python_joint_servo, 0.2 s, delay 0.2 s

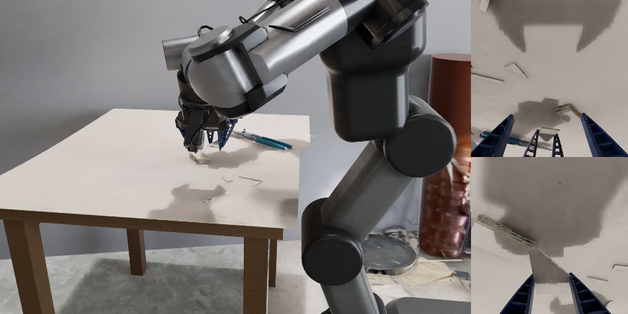R joints -57 -77 77 -111 99 -41 -113, 332 -177 68, 13 36 -92, -95 31 -1, 35. L joints -59 38 -57 -104 -110 -70 109, 334 -29 110, 1 -40 -92, 100 3 -1, 69. Camera 113 1011 483, 13 -92 -36, -99 -14 0
right.servo_j([-0.986, -1.341, 1.341, -1.945, 1.736, -0.719, -1.976])
right.gripper.move(0.035)
left.servo_j([-1.022, 0.672, -0.997, -1.820, -1.926, -1.227, 1.895])
left.gripper.move(0.069)

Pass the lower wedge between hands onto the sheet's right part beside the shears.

right.servo_j([-0.807, -1.547, 1.266, -1.849, 1.590, -0.568, -1.959])
right.gripper.move(0.029)
left.servo_j([-1.048, 0.703, -1.031, -1.902, -1.931, -1.207, 1.814])
left.gripper.move(0.070)
